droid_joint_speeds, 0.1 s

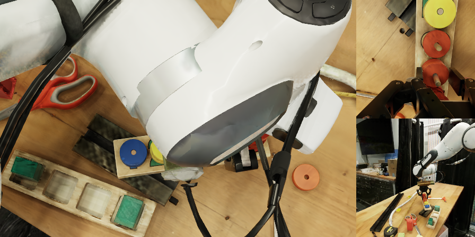R joints 9 27 -19 -103 9 122 27, 612 -86 45, -13 0 -99, 65 76 -8, 36. Camera 461 -134 677, 20 17 -96, 64 -76 0

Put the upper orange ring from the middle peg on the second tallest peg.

[-0.01, 0.00, 0.01, -0.02, 0.01, 0.02, 0.00, 0.68]
